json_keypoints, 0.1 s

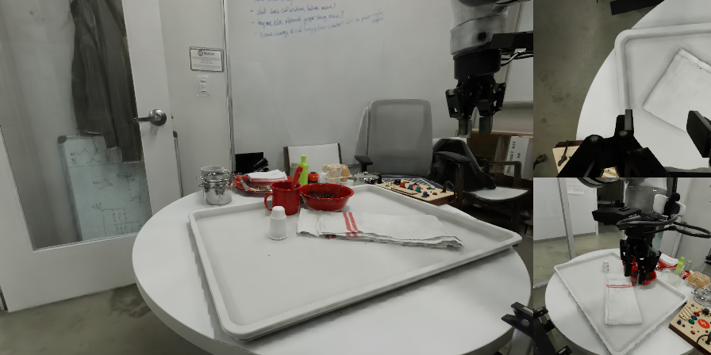R 406 -183 246, -12 -7 -99, 21 97 -10, 50. Camera 127 480 297, 85 -46 -25, -48 -88 -1
{"arm": {"points": [420.6, -174.7, 364.6, 398.8, -217.2, 249.1, 413.5, -149.4, 242.4]}}

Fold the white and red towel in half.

{"arm": {"points": [418.2, -170.3, 331.6, 395.9, -204.0, 214.3, 419.3, -145.5, 210.0]}}
